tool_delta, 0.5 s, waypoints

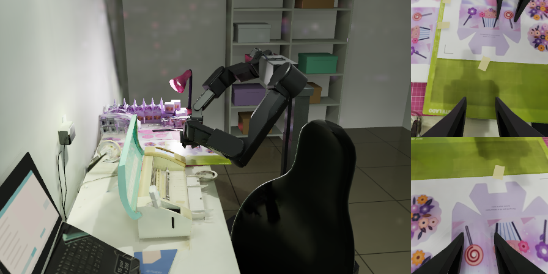R -56 785 2009, -3 68 -73, -100 -6 -2, 38. L -83 717 1822, -13 82 56, 98 4 17, 36. Camera 805, 0 34 94, 100 0 0

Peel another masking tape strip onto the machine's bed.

R487494501501497501500 L535507550477500529501
